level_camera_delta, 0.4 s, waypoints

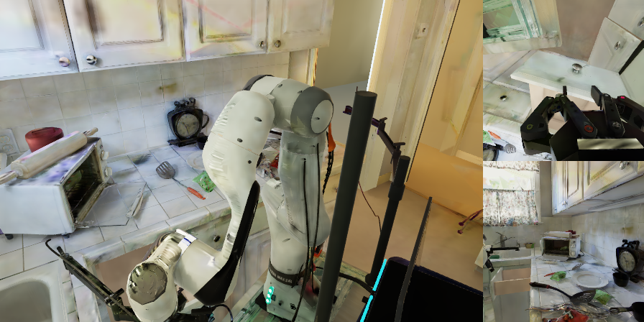R -198 758 525, -10 91 41, -71 22 -67, 51. Camera 721, 0 47 88, 100 0 0

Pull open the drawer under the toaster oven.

R508417534485467486499
